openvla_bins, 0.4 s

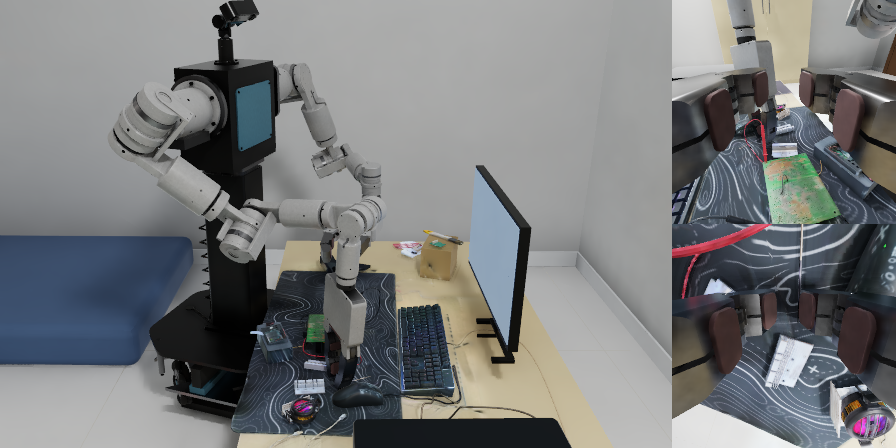R 5 401 1674, -6 90 43, 38 42 -83, 35. L -2 93 1799, -27 41 -87, -96 -6 27, 45. Camera 962, 0 -94 -34

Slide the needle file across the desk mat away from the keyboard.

129 128 127 128 139 132 85 128 128 128 128 128 128 113
